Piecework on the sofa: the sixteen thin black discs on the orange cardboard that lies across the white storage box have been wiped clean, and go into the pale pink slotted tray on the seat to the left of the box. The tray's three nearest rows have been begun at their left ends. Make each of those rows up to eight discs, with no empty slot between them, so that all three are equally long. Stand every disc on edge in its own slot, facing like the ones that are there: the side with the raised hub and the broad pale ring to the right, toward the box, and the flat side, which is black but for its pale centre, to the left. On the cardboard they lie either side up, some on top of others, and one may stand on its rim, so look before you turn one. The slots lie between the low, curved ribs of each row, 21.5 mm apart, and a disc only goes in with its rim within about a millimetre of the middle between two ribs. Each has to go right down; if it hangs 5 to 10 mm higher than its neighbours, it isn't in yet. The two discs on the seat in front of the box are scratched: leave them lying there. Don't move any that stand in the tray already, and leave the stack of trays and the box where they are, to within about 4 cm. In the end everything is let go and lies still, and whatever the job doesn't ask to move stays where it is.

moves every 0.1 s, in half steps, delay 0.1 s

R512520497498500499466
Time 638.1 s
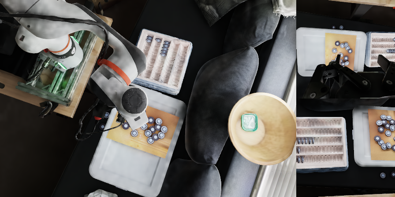C577 R473739299483597517531489595087e403631364

R528540493495502496466
R548568488493502492468
R562590487491504491479
R576612485489506490489
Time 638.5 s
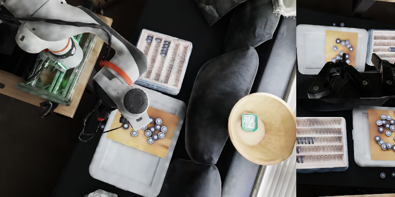C577 R477746297486598514530491595054e407632362

R586626481488506488500
R592630480486508487500
R590630479486508487500
R586622477485508489500
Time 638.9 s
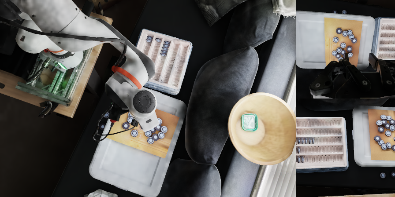C577 R490765295493599507531495595053e419636357

R585616476487508489500
R573596473489508490500
R564578468491506491500
R549552468493506492500
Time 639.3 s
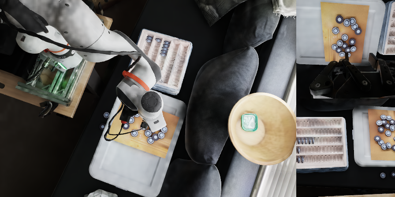C577 R499781292498600502533499595053e430641353

R536532471496506494500
R523510480497504496500
R516496485
R511490490
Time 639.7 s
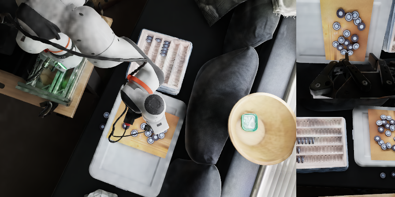C577 R501785290499600500533500594053e435644351

R509492491
R508492493
R508494493
R508494493
R506494492
R505494494
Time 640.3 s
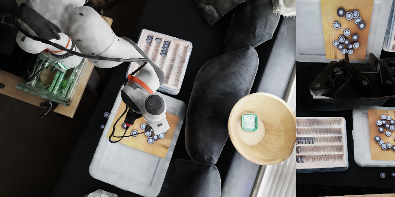C577 R502784290499600500533501594053e435644351

R503496495
hold
hold
hold
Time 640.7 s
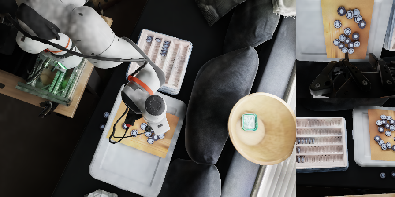C577 R502784289500600499534501594053e435645350

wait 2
R493512505498486504500
R486524511495474506500
R472542513488452512500
R461558517483436516500
R452572521480422519500
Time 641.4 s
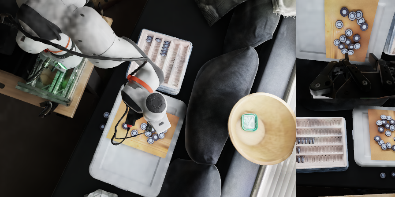C577 R501787290497600496523504597053e436645350

R448580526478414523500
R444580524481410526500
R442576523482412529500
R446572521483412532500
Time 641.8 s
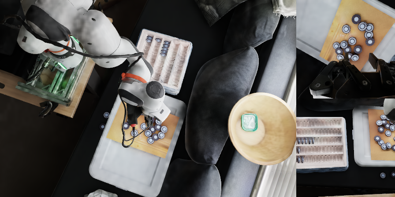C577 R494798293490598484483514597053e441648351

R448570517484414534500
R449570518486416538500
R450570516488416539500
R451570514489418541500
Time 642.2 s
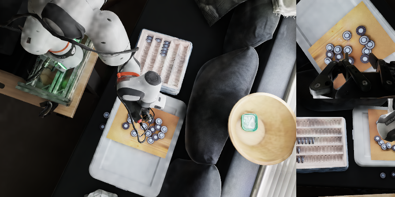C577 R486810298482593469439514578053e450654356

R450570512490418544500
R455568507492424545500
R458568504493430543500
R468560493493442534500
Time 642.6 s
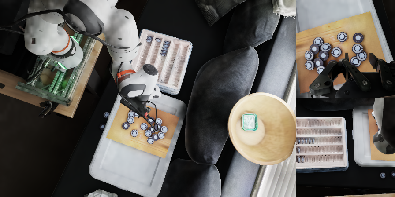C577 R479819301476588460416502555053e458661362

R479554483494454526500
R489540477496468518500
R498530472497480510500
R504512473498486504500
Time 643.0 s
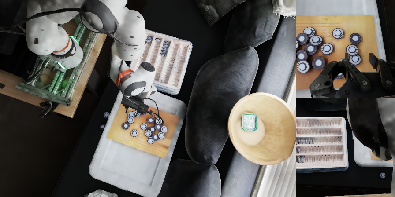C577 R474827302473584454408492539053e465669367

R507500477497490501500
R507494481497492501500
R505492485499492502500
R503494488499492502500
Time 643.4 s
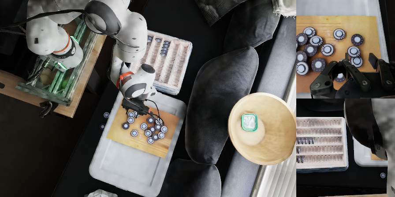C577 R475829301473584453408492538053e467672367

R503494490499492502500
R501494489499492502500
R503494490499492502500
R501496494499494502500
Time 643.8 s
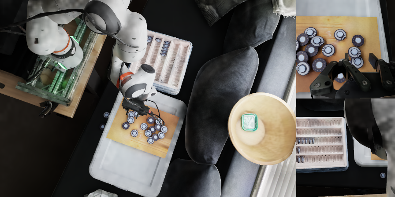C577 R475829300474584452407492536053e467672367

hold
hold
hold
hold
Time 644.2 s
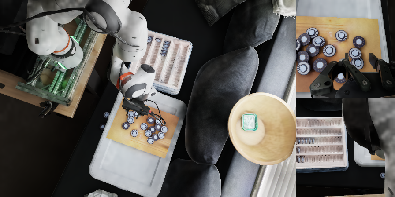C577 R475828299474583451406491534053e467672368

hold
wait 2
R497512492500500500507
R493524483501500498507
R489540472501500498505
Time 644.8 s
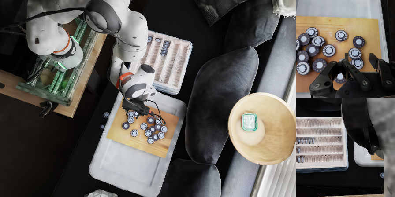C577 R475829299474584451406491534057e467673368

R487554463
R490558464
R493558468
R499552479
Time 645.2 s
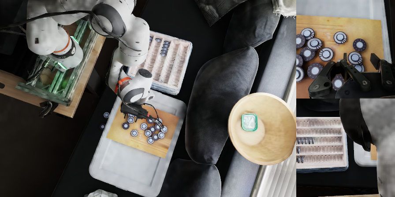C577 R472834295475584452406490532060e470679367

R503546488497504496500
R507536495497506496500
R507530499497506496500
R508520502497506496500
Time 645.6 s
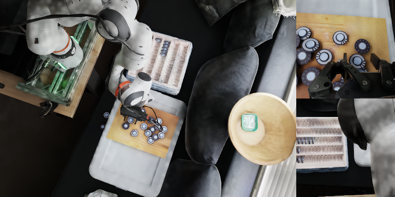C577 R472839293474583451406490532060e473685367

R507514503500506496500
R506510505500504496500
R505508507500506496500
R504508506499506497500
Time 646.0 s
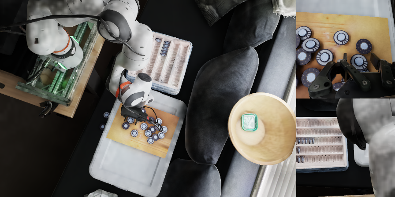C577 R472840293475583451406490532060e473687367

R504508506499506497500
R504508506499506497460
R503508504499504497460
R501506503500502500460
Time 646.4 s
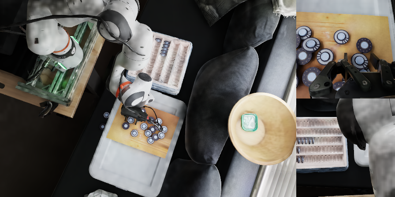C577 R473841293475584451406492533052e473687367

R500504500500502500460
R500502500500502500460
R500502500500502500460
R500502500500500500460
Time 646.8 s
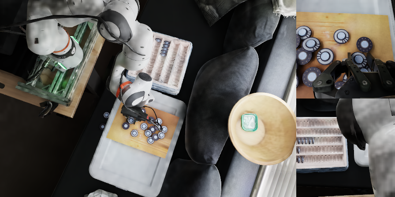C577 R473841293475583451406492534042e473687367

hold
hold
hold
hold
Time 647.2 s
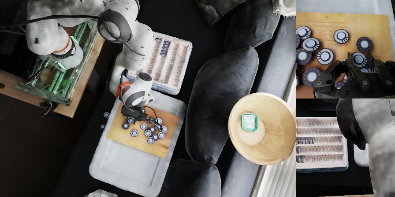C577 R473841293475583451406492534042e473687366

R500486500504500500490
R499472502507500499490
R497452505513500495490
R496430509521500492490
R491426524537500487490
R485426541552500480490
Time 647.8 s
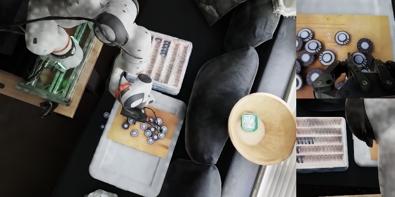C577 R474838293477587457407493535042e468681357

R479444554562502477490
R479450548553500477490
R480464550553500477490
R486470549545498480490
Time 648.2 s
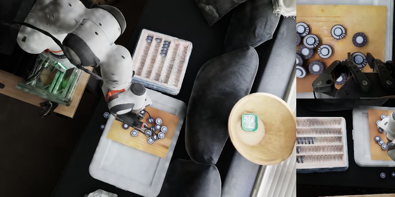C577 R472834297485597479407493536042e455670338

R484482561549498481490
R485482555544496483490
R479486559548496483490
R479486554544496483490
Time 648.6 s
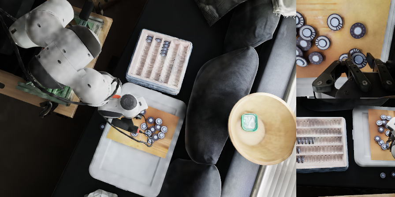C577 R472832301495600502407495537042e434667319

R478490565555496478490
R478498578566496474490
R481504591577498468490
R487508591583500465490
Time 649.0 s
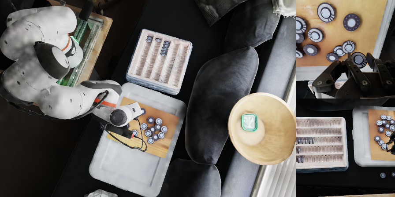C577 R468829306503596527407493537042e410670307

R499522581572500466490
R513534575560498467490
R524544567541496475490
R529548560527494484490
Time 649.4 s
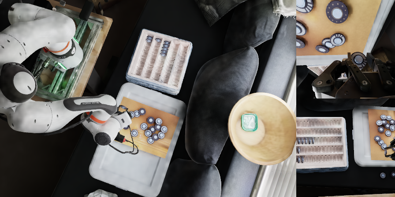C577 R464830312517582554408494538042e385683299

R526540552515492492490
R519532544509490495490
R508520539505490498490
R500514538504488500490
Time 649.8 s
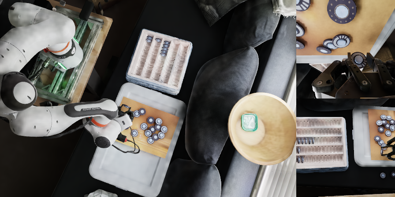C577 R468835314522578559408496539042e382692297

R495512538504488500490
R494512539504490500490
R494512541504490500490
R494512541504490500490
R494512541504490500490
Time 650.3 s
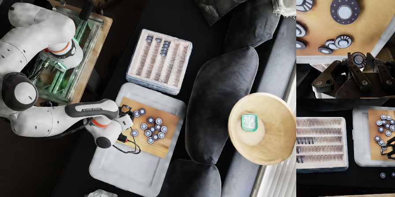C577 R468835314522578559408497538042e383693296

R494510539504490500490
R495506529503494499490
R495502515
R496500505
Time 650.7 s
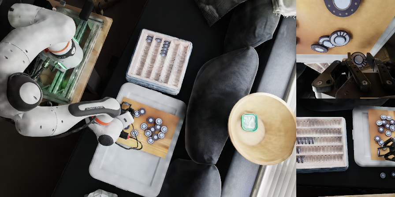C577 R468836318519576562406496534042e386693296

R495498496
R498498495
R500496496
R499496497
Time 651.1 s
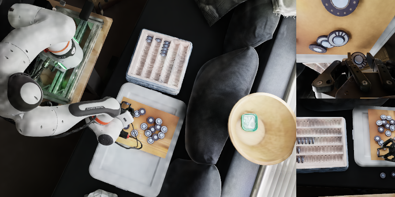C577 R467837319519576562406496534042e386693296

R498494499
R498494499
R498496499
R498496499
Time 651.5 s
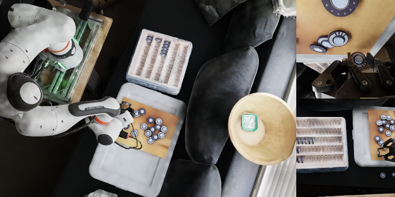C577 R467837319520577561406496535042e386693296

hold
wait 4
R504500502504496500490
R504500502507494499490
R502502501510492498490
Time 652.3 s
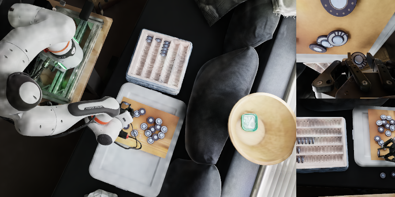C577 R467836319519577561406496534042e386692296

R501504498510490498490
R504506497510494498490
R505506498508496497490
R509512500507498499490
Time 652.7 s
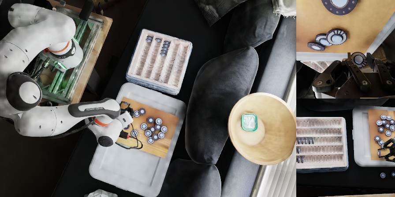C577 R466836319518575563405496531042e386692296

R511518501507498499490
R512522499507500499490
R512526499505500498490
R510528498
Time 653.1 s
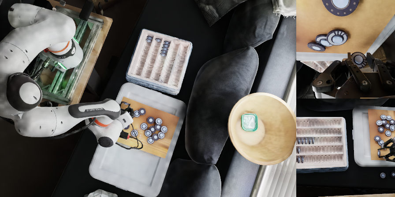C577 R466836318518575564405496531042e386693296

R508530497
R505528498
R504526497
R503522499
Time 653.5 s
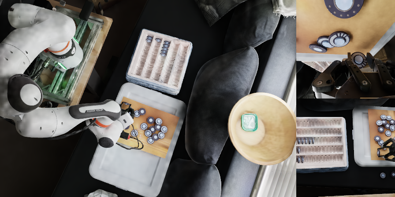C577 R467837318519574564405497531042e385695296

R501522498
R500520500
R500520500
R500518500
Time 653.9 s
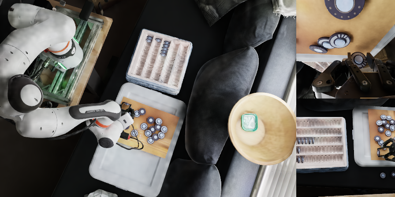C577 R467838318519574565405497532042e385696295

R500516500
R502510501
R501506498
R501510498
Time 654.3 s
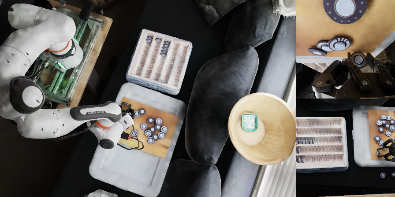C577 R467839318518573566405496531042e386698295

R500514500
R500514500
R500514500
R500514500
R500514500
R500514500
R500514500
R500514500
R500514500
R500514500500500500514
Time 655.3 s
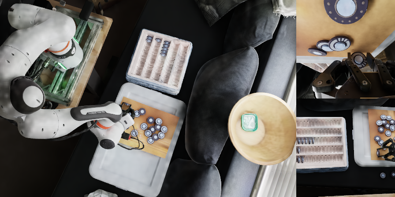C577 R467839318518573566405496530042e386698295

R500514500500500500513
R500514500500500500514
R500512500500500500508
hold
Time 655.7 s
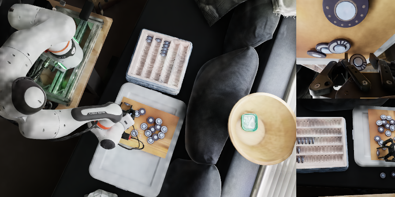C577 R467841318517573566405495530055e387699295

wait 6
R502482496
R501464494
R500436491
R496408489
R492392489496508509500
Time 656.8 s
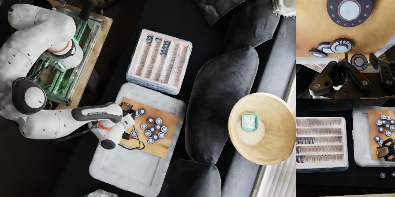C577 R468840318518573566405497530055e387698295

R485386495495514515500
R480404504491528533500
R481424513487538545500
R484448515481552558500
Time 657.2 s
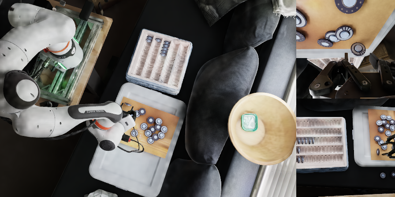C577 R469830315518575563407491537055e387689297

R487466518475562566500
R486476515472566568500
R484476510470566568500
R482472505468568562500
